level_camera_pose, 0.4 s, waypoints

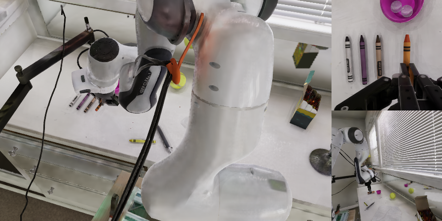R -218 798 657, -21 93 29, 86 32 -40, 8. Camera 846, 0 79 61, 100 0 0
R445699414479593529586532460008

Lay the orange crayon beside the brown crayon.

R440705416475593529586535462000
